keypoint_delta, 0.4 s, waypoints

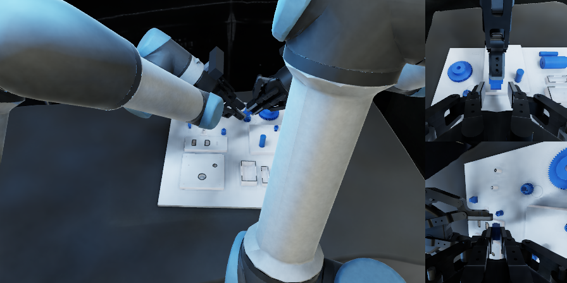R 113 608 691, -67 74 2, 74 67 -2, 11. L 72 617 693, 74 67 -3, -3 0 -100, 33. Camera 723, 0 73 68, 100 0 0

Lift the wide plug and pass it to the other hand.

R500500500509508500492492500 L508508500500500496500500505
